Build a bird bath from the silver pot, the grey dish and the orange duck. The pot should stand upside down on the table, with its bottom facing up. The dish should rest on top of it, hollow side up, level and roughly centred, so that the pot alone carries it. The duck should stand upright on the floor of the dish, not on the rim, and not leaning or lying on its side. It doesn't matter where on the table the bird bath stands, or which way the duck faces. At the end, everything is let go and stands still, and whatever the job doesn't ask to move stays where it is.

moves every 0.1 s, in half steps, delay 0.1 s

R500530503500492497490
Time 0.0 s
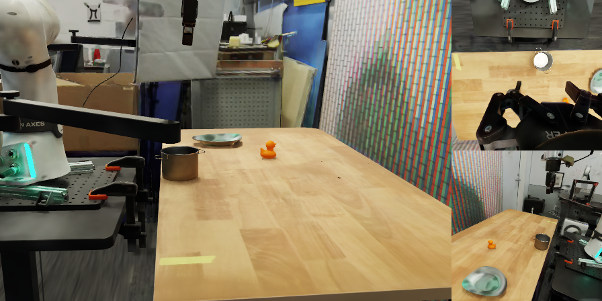C513 R477508515491600503491496600083e366417505

R501560506500482497490
R501558506500482497492
R500574507501478496488
R503582507499476494488
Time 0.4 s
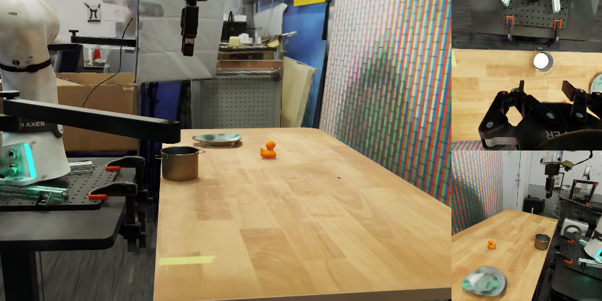C513 R477515516491600502485496599073e367416505

R501592508499472492488
R500600507499470492486
R498602506499468492491
R499602504499466492493
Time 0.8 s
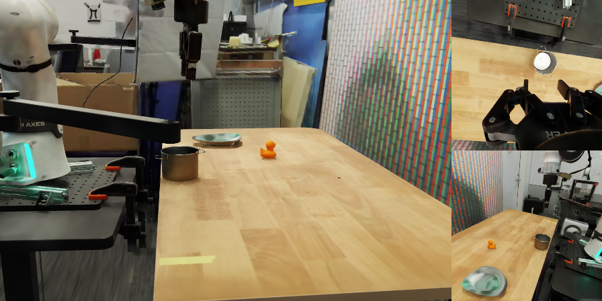C513 R477529518494600502472497596051e372415505

R499600504499468492491
R502592504499470492491
R500582503499472494494
R502568501499476494500
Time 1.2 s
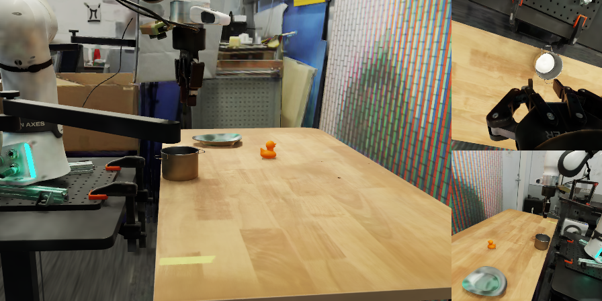C513 R477541519496600501460498591042e378414505

R503548500499482494500
R504538498499486494494
R504532498499486494494
R503528500501488496500
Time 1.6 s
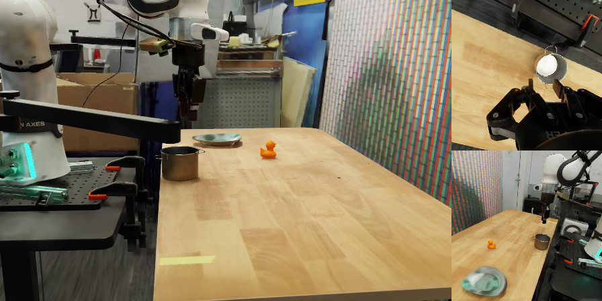C513 R477550520498600500452499588036e385413506

R501526498500488497500
R501524498500490497500
R501524498500490497500
R501524498501490496500
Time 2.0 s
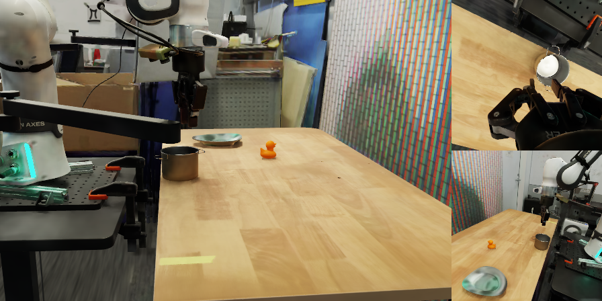C513 R477553520498600500449499586036e388412506

R502522497501490496500
R501516496500492497500
R501508496500494497500
R501504496
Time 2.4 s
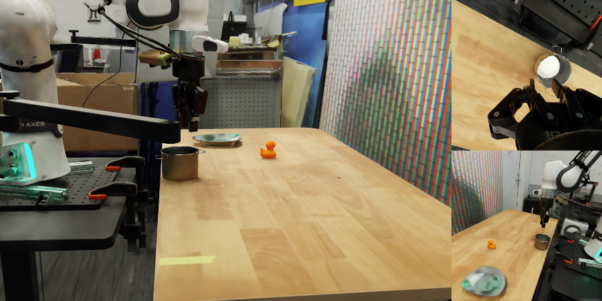C513 R477555521498600500447499585036e391412507

hold
hold
hold
hold
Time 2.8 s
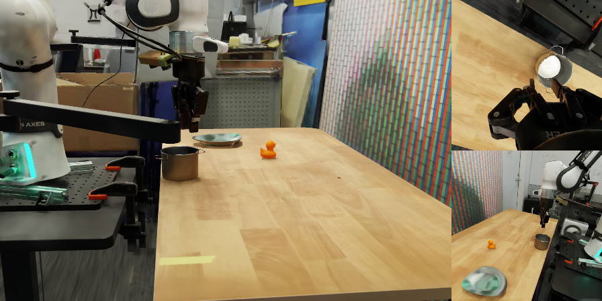C513 R477556520499600500445500584036e391412506

hold
hold
hold
hold
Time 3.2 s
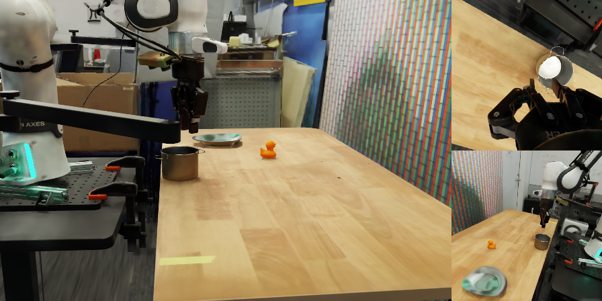C513 R477556520500600500445500583036e392412506

R500522500
R500548500500498500500
R497574500
R497592500499496502500
R500592500
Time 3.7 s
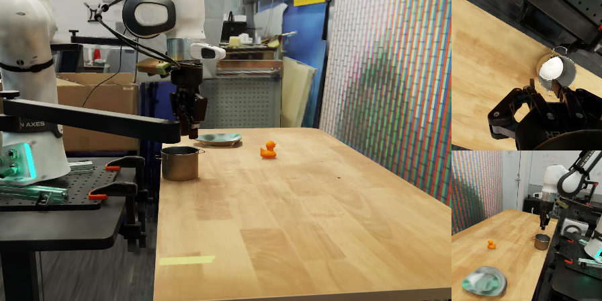C513 R477562520502600500444501583036e398413508

R503586500
R504570501
R507554500
R510534503
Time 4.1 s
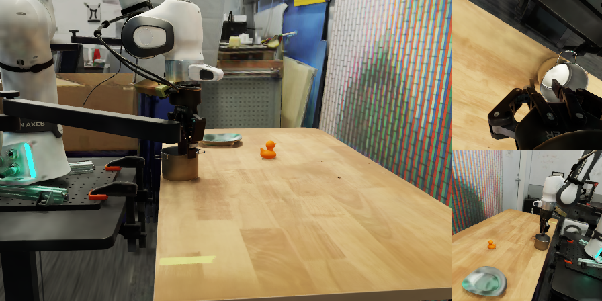C513 R475573520501600500443501582036e409414510

R513520502
R513510502
R512506504
R510504503500502503464
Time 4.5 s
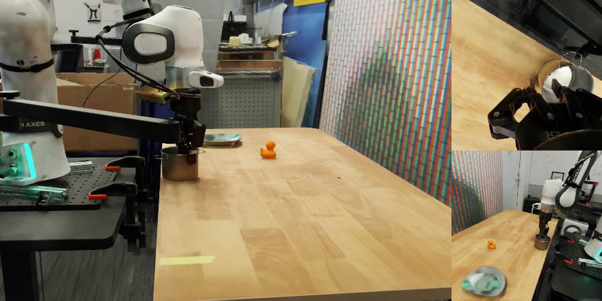C513 R476575520501600499443501582036e413415511

R510504503500502503464
R508506503500502503467
R503506502500502503475
R499504502500502503484
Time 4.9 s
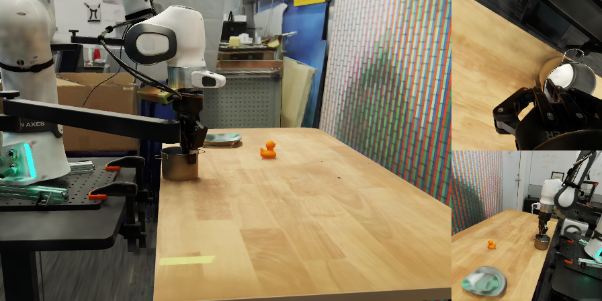C513 R477575520501600500443501582011e414416511

R499502502500500503493
R494496501500500503494
R493496500500500503494
R493496500500500503494
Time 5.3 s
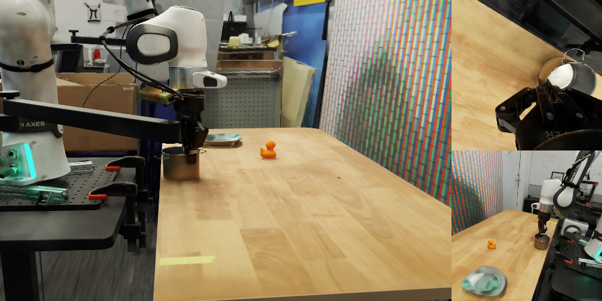C513 R478575520501600500443501582006e415416511

R493496500
R493498500
R493498500
R493496500
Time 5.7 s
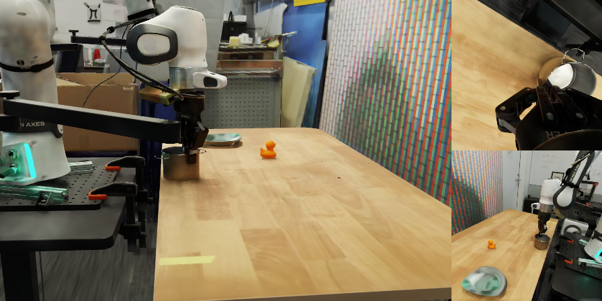C513 R478575520501600500443500582006e414416511

R494470501497510508494
R497442500492518514494
R505430503489528522494
R517426507487534522494
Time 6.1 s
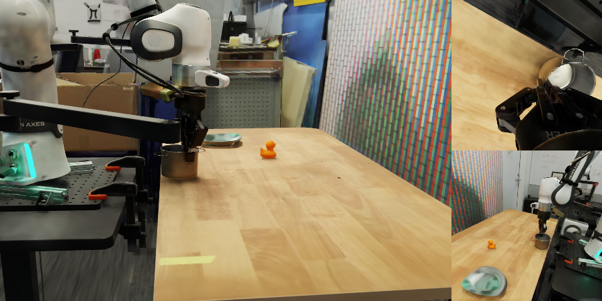C513 R476573520494600499447498585006e413415511

R525440510487538525494
R529458511487540528494
R531476512485542531494
R534488514487544532494
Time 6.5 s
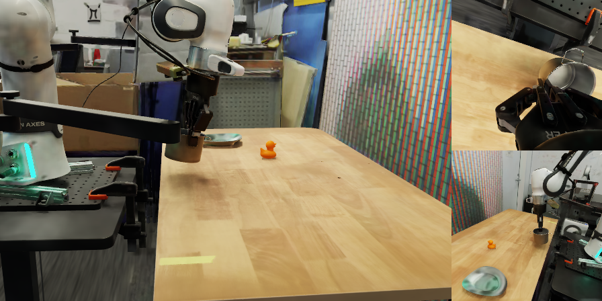C513 R479563522477597497465495593006e412415511

R537498517487544535494
R539502518487544535494
R540502516489544536494
R541502515489546536494
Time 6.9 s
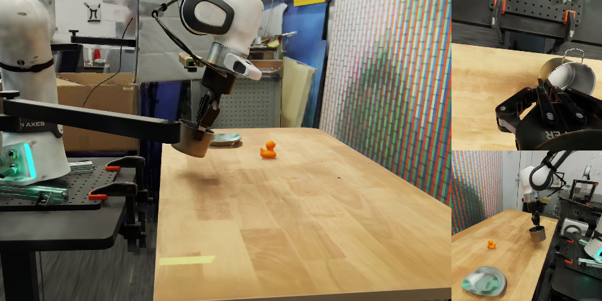C513 R482561525460592499484494599006e421419512

R541502512490546537494
R543504509493546537494
R543506509496546537494
R542508510498546538494
